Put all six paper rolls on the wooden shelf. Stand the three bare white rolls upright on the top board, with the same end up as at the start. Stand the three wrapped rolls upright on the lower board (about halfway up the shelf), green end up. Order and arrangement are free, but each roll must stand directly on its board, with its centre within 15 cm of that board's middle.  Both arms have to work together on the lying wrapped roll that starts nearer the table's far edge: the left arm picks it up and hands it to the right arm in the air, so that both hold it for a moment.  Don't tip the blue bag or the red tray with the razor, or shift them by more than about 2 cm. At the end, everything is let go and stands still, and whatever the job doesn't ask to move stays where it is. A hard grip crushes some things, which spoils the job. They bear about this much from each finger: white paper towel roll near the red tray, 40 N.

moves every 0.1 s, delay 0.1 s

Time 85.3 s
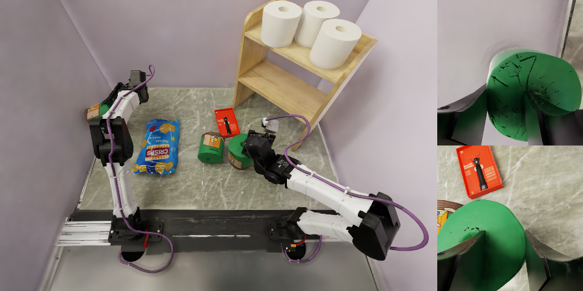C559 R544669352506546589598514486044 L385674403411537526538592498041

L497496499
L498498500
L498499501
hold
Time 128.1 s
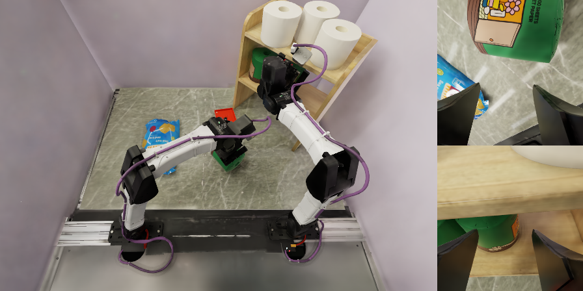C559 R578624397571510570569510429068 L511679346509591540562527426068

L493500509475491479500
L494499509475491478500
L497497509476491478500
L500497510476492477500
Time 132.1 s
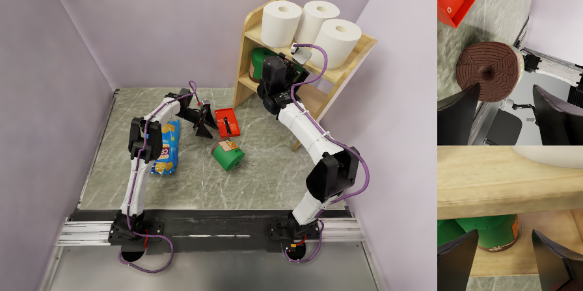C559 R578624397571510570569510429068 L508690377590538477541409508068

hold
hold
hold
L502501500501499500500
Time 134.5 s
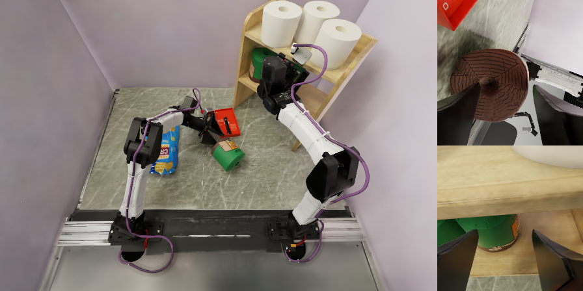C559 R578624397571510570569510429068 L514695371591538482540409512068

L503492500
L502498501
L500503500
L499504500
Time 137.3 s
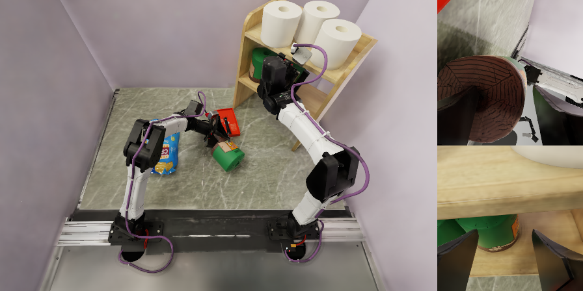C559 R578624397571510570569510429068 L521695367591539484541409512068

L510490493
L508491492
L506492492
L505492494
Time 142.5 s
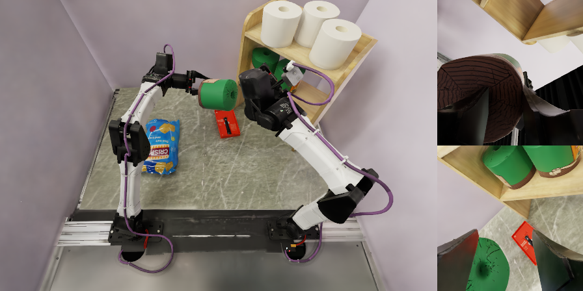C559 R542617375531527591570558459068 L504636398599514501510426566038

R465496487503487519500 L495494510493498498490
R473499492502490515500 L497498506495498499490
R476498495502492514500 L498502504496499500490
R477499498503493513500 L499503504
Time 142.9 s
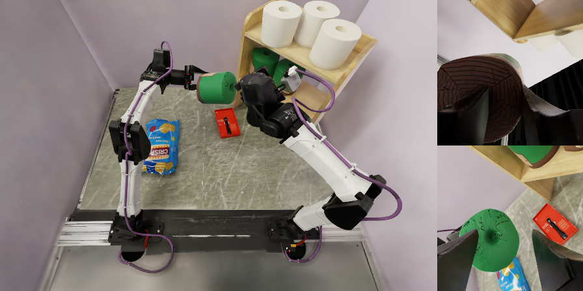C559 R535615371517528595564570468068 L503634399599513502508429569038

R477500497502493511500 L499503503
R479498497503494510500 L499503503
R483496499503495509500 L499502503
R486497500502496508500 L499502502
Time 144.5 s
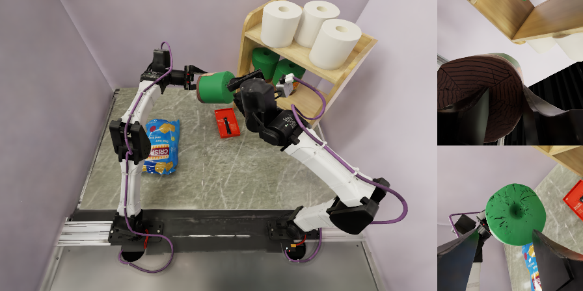C559 R526613367501525597553582478068 L503635400599513502508430571037

R497504502
R498504502
R498504502
R499504502
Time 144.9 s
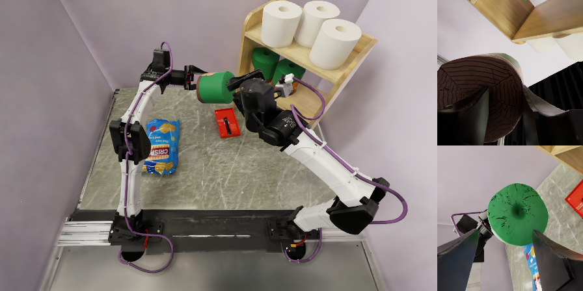C559 R525613368501525597552583479068 L503634400599513502508430571037

R499504502
R499503501
R499503501
hold
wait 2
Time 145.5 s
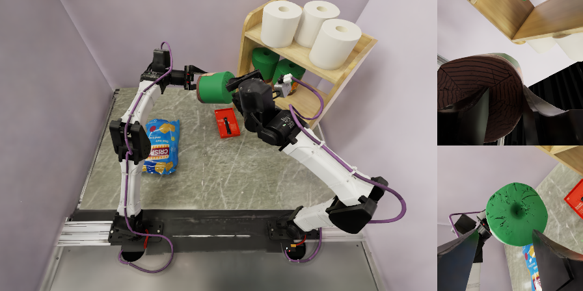C559 R525614368501525597553582478068 L503635400599513502508430571037

hold
R499501512501502501500
R497501523503504503500
R494502533504505504500
R495499536505506505500
R500493528506506505500
R499486521506504506500
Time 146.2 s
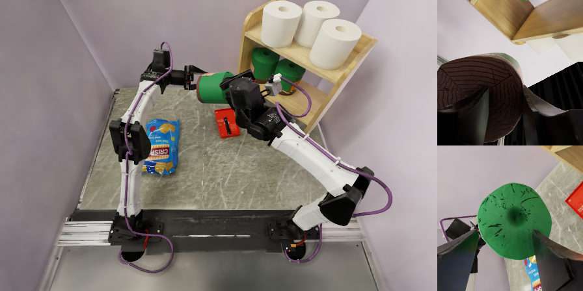C559 R521620376503525597552582477068 L503635401599513502508430571037

R498483517506503505500 L500498498
R501483514505503504500 L500497498
R500485513505503504500 L500497498
R500485513504503504500 L500497497
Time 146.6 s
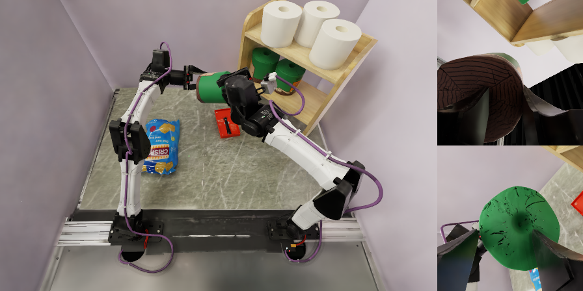C559 R519620380504523597550583478068 L502635402599514504507430571037

R499486513504503503500 L502498496
R500486512504502503500 L503498496
R499488511503501503500 L504498495
R499489512503501503500 L505498494
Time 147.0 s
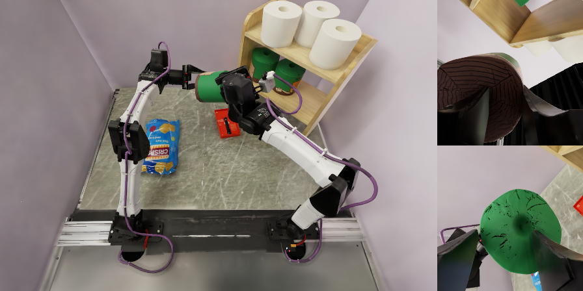C559 R518620382506523597550584477068 L501635402599514505506430571037

R497489513503501503500 L505497494
R495491513503500503500 L504497494
R496493509502500502500 L504497495
R496493507502499502500 L503498495
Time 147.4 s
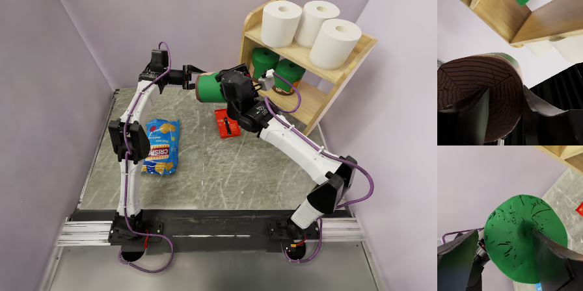C559 R518620384508522597549584477068 L501635402599514505507430571037

R496494505502499502460 L503498496
R496494505502499502460 L502498496
R495494505502498503460 L502498498
R495496504501498503463 L501498499
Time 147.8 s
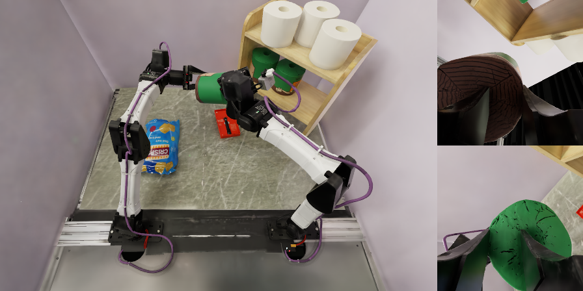C559 R518619385509521597549584478035 L502635401599513503507430572036

R495496504501498503466 L501498499
R495496504501498503467 L501498499
R495496503501498503468 L501498499
R496497502501498502468 L502498499
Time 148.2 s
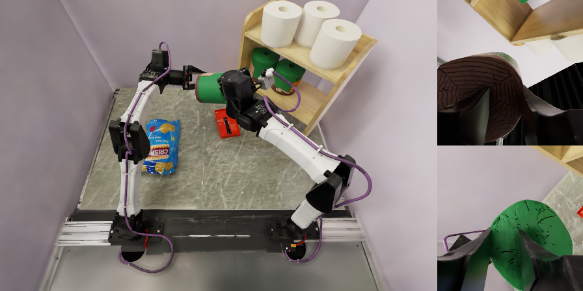C559 R518619385509521597549584478033 L501635402599513503507431572036

R496497502501498502490 L502498498
R496497502501498502490 L502498498
R496497502501498502490 L502498498
R496497501501498502490 L502498498
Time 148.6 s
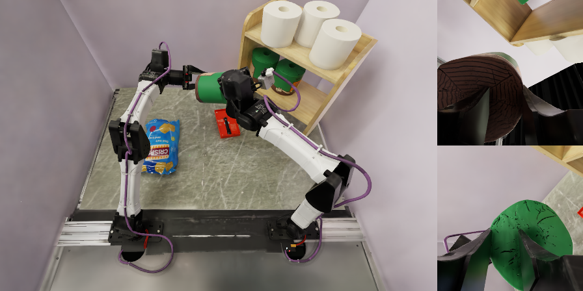C559 R518619385509521597549584478033 L501635402599514504507431572036

R496497501 L502498498
R496497501 L502498498
R496497501 L502498497
R496497500 L502498498
R496497500 L502498498
R496497500 L502498498
R496497500 L502498498
R496497500 L502498498
R496497500 L502498498
R496497500 L502498498502501500521
R496497500 L502498498502501500521
R496497500 L502498498502501500520
R496496501501499503490 L502501497
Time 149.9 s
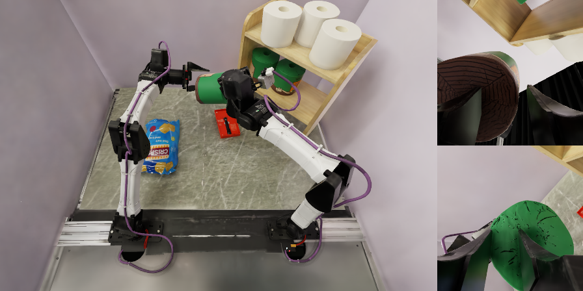C559 R518619386508521597549584478032 L501634402599513504507430571056

R497497501 L502502498
R497497500 L502502498
R497497500 L502502498
R497497499 L496505502498499500507
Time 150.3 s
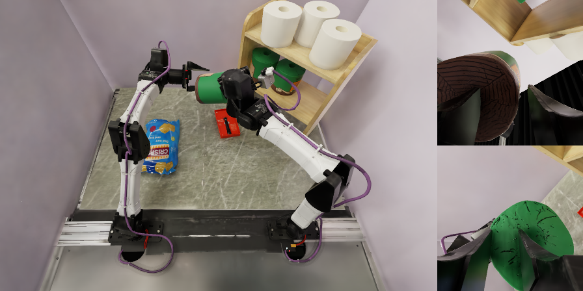C559 R518619386508521597549584478032 L501634402599513504507429570056

R497497499 L490508507498497500507
R497497499 L485510511498496500510
R498495499502500503490 L480511514498495500506
R506493495501500498490 L469507514498492500505
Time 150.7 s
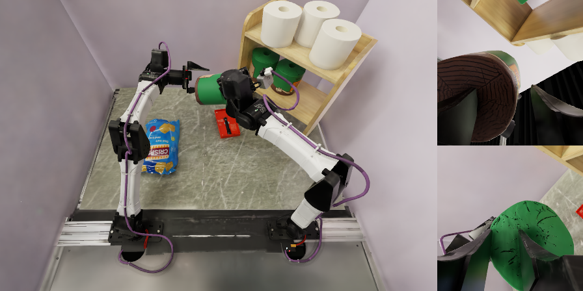C559 R517620386507522597550583477032 L501635402599513504507429570067

R514493492501502493490 L459508515498489500500
R524494489500504486490 L446508517498485501500
R534493486499506481490 L435504521500480502500
R542492485500509479490 L433501523501479502500
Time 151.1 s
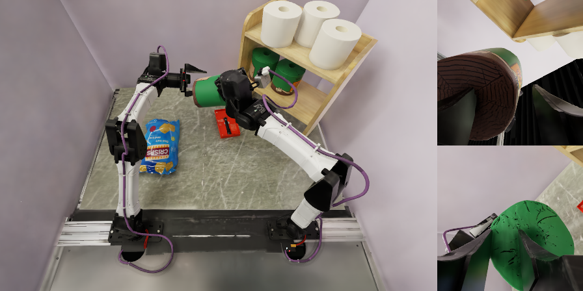C559 R515621386502523597553582479032 L498637400599511502506431572068

R552494483499511474490 L426499525502478503500
R558495481498512472490 L428499523502478503500
R558494481498513472490 L435501520502479503500
R559494481497513471490 L435506519500479503500
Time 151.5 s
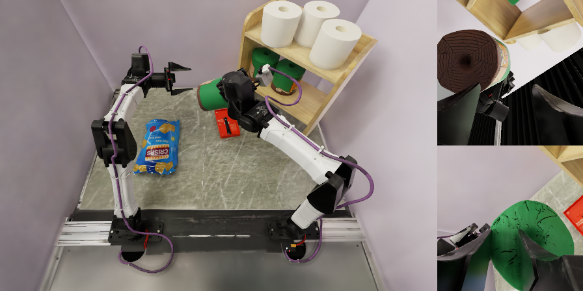C559 R518621384505523597564574479032 L483636402599511513498431572068

R560496480497514470490 L432506520500478503500
R558498481497514471490 L436506520500479503500
R562499479496514468490 L437506519500480503500
R565498478496514466490 L441505518500480503500
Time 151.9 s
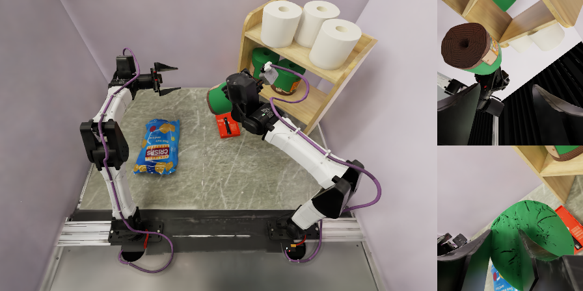C559 R525621381512522597577560477032 L469636404597510524490430571068

R569497476495515464490 L452506515499483503500
R571496474495516462490 L461506513499485503500
R570494474496516462490 L469505513499487503500
R570496474496515461490 L472506513499487503500
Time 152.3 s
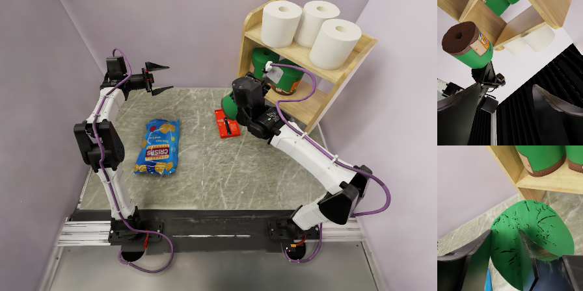C559 R534623377521521596589537473032 L464636405596510528487430570068

R570495474496515462490 L472506513499487503500
R568492475496516463490 L472506513499487503500
R558489478498515470490 L474506513499488503500
R553489479498514473490 L480505512499490503500
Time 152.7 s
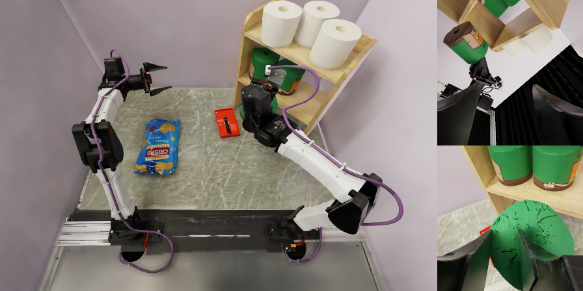C559 R543624374528517594594514469032 L461636406594511531485430570068

R550492479497514476490 L491504509499494502500
R549493479497514477490 L500504505499497501500
R547493479497514479490 L502503502
R543493481497513482490 L503502500
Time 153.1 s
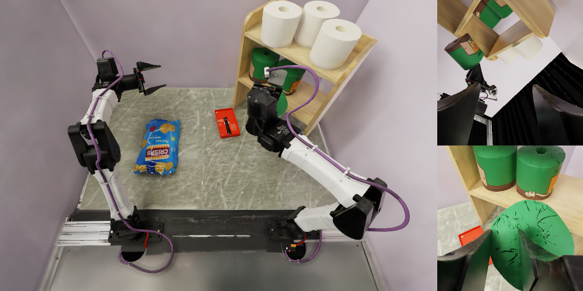C559 R549623372533512594594500467032 L456637409591513538481430569068

R541494481497512483490 L503500499
R539495482497512484490 L503499499
R539497481496512484490 L503499498
R539497481496512484490 L503499498
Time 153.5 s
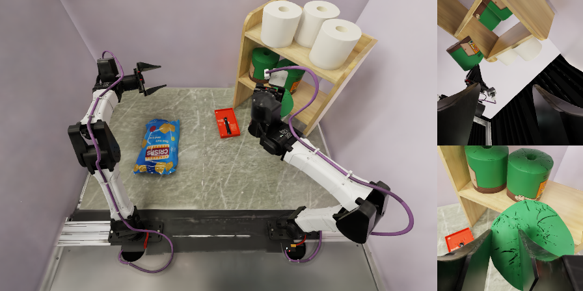C559 R552623371535508593594491466032 L456638409591513539481430569068

R537496481496512486490 L503499498
R535497482496512488490 L502499499
R532497483497512490490
R530498484497511490490
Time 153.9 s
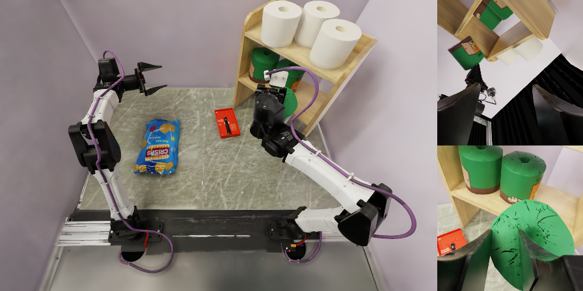C559 R554622370536507593593487465032 L457638409591513538481430569068

R530499484496511491490
R529498484496511491490
R527498485497511492490
R520501488496509493490
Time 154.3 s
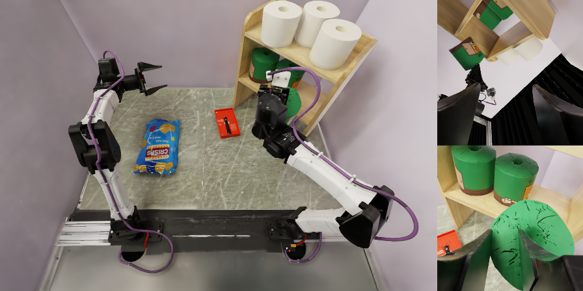C559 R557621368539505592591484462032 L457638409591513538481430569068

R512506493496506494490
R505507498496503496490
R501506500497501498490
R499504501
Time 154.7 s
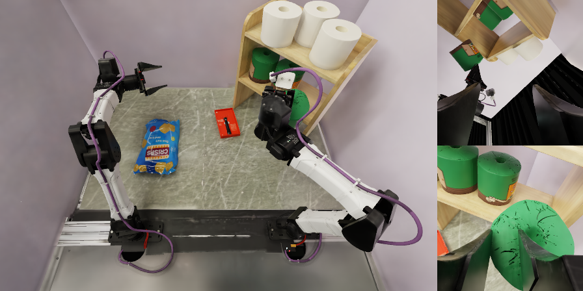C559 R562621366546506589587478456032 L457638409591513538481430569068

R497503502
R497501503
R497500503
R497500503
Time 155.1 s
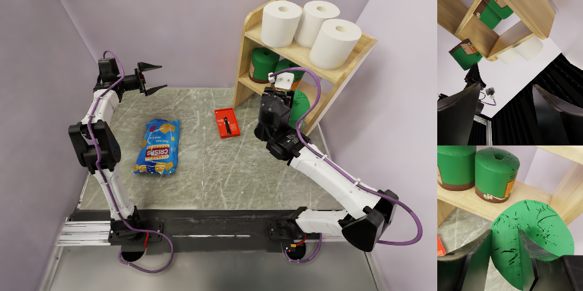C559 R562622365546506588587476456032 L457637409592513538481430569068

R497499502
R498498502
R498498501
R498497501
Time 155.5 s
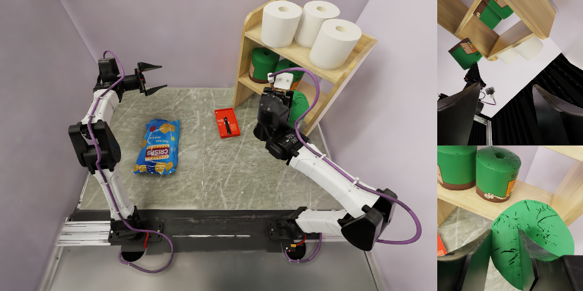C559 R562622366546507588587477456032 L457637408592513538481430569068

R499497501
R499497501
R504495506504501502490
R508494511507503503490
R513492516510505505490
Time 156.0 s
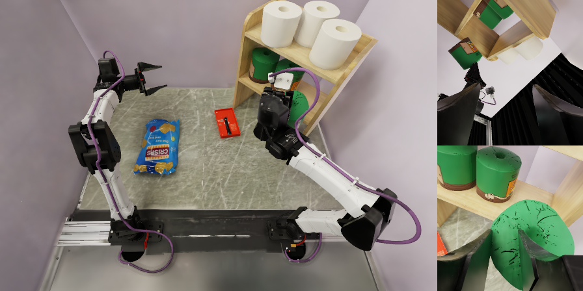C559 R562622367547506588587478456032 L457637408592513538481430569068

R515491520512505505490
R518494522512506504490
R520497525512507503490
R520500525509508501490
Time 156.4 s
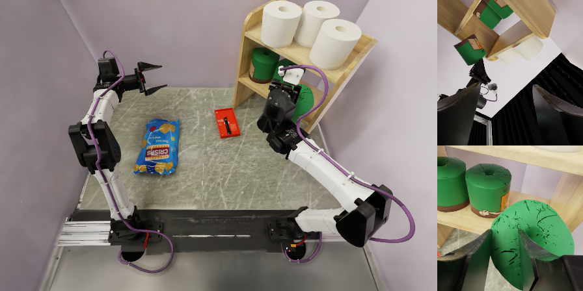C559 R568619372554500584584489446032 L457637408592513538481430569068

R520502525506508500490
R520502524504508500490
R521499523503508500490
R521493523504508500490
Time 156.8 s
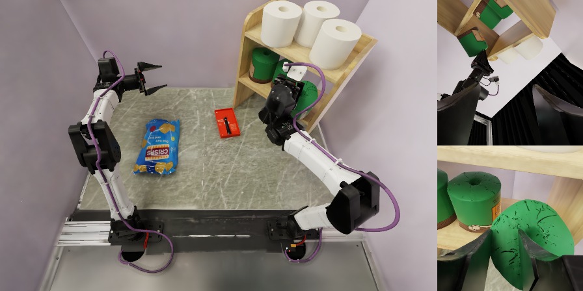C559 R576623380563498578577491437032 L457637408592513538481430569068

R519490522505507501490
R513490515505505500490
R510495513504503500490
R509498510504502500490
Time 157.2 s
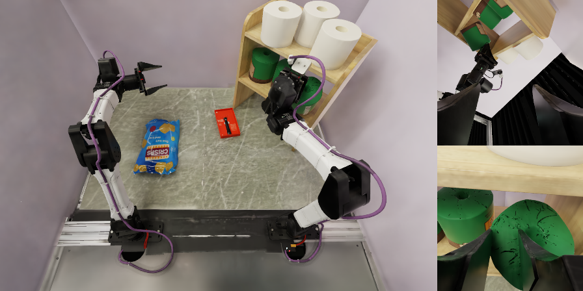C559 R583623388570497571571492430032 L457637408592513538481430569068

R508498510504501500490
R506501509
R505504508501500499490
R504507507
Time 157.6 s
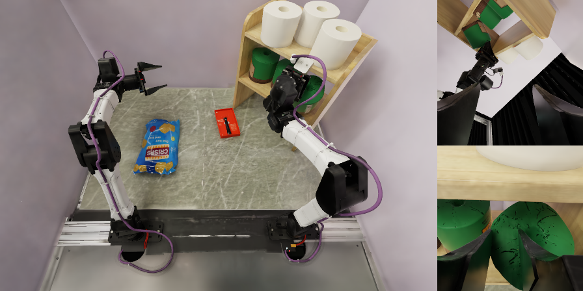C559 R585623389571495570570495428032 L457637408592513538481430569068

R502509507
R503511507498498498490
R503514507497498498490
R501514507496498498490
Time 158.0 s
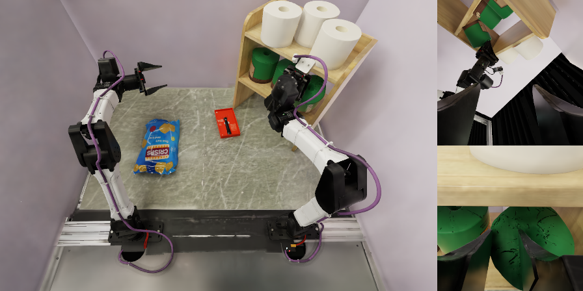C559 R586623390572495569569496428032 L457637408592513538481430569068

R500514506496498498490
R499514505496498498490
R499513505496498498490
R499513505496498498490
R499513504496498498490
R499512504496499498490
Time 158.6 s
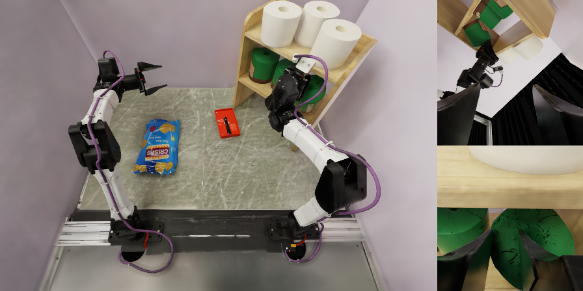C559 R586624391572495569569495428032 L457637408592513538481430569068

R499512504497499498490
R499512503497499499490
R500511502497499499490
R500510501497500500490
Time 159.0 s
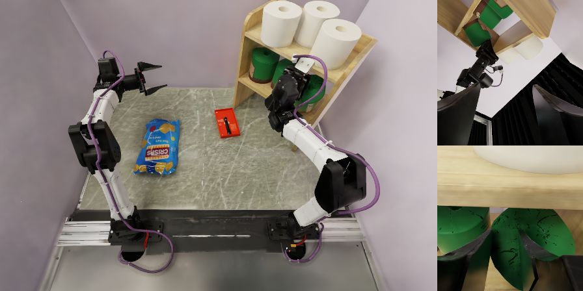C559 R586624391571494570570494429032 L457637408592513538481430569068

R500510500
R500509500
R500509500
R500509500
R500509500
R500509500
R500509499
R500509499
R500508499
R500509499
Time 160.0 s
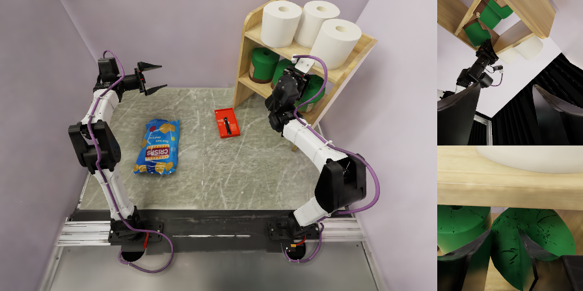C559 R586624392570494571571494430032 L457637408592513538481430569068

R500509499497501500521
R500509499497501500521
R500509499497501500520
R503509497496503499500
R503509497496503499500
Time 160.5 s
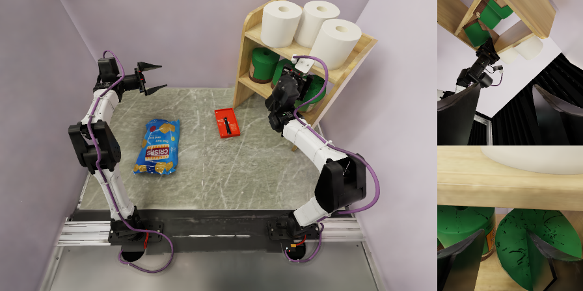C559 R585624392568493573573496431051 L457637408592513538481430569068

R503509496496504499500
R503509496496504499500
R501502495495504499507
R499494494495504499507
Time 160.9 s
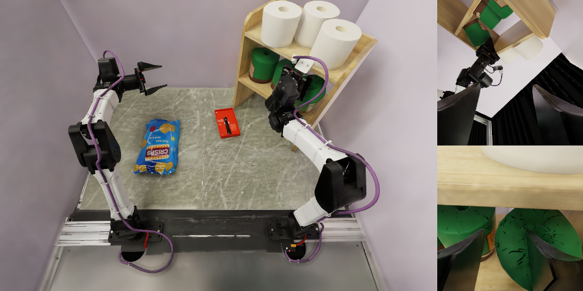C559 R585624392568493573573496432052 L457637408592513538481430569068

R497489494495504499511
R497484493496504499507
R498484492498504500505
R498484492500504500500
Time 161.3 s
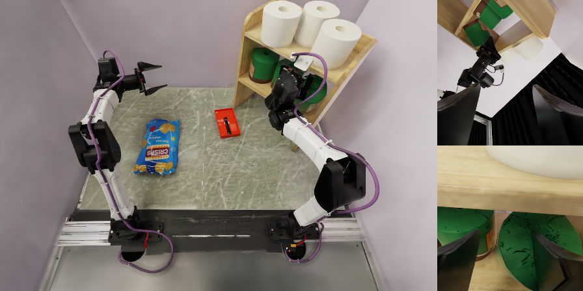C559 R585624393569496572572491431063 L457637408592513538481430569068

R498484492501503501500
R498484492502503501500
R497483493502503501500
R497483493503503501500
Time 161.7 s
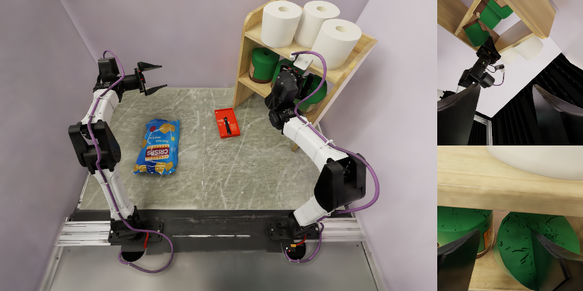C559 R585624392570497571571489430063 L457637408592513538481430569068

R497483494503502501500
R498484496504500501500
R499484497505500501500
R500485499505499501500
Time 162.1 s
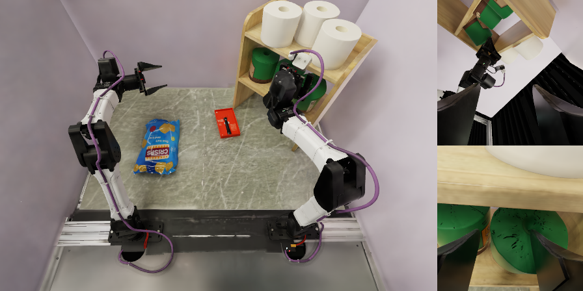C559 R585624391572498570569488429063 L457637408592513538481430569068

R499486499505499501500
R500488499504499501500
R500491499504499501500
R500493499503499501500
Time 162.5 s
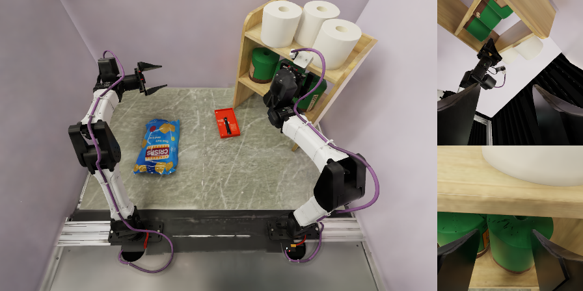C559 R585622391572497569569490428063 L457637408592513538481430569068

R500495499
R500496498
R500497498
R500497499
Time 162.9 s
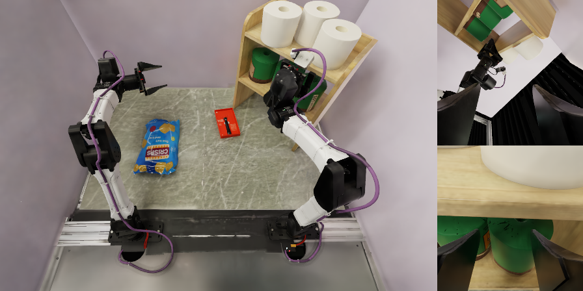C559 R585621391572496569569492428063 L457637408592513538481430569068

R500498499
hold
hold
hold
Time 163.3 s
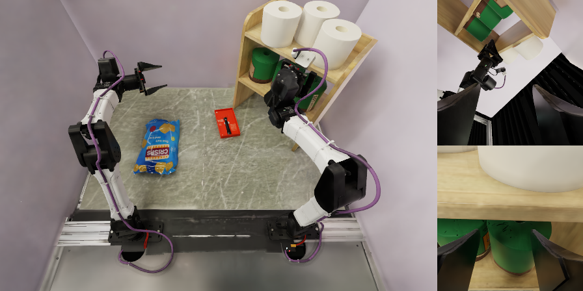C559 R585620391572496569569493428063 L457637408592513538481430569068

hold
R489498490
R479496480
R471493470
R474496467
R482502469497504499500
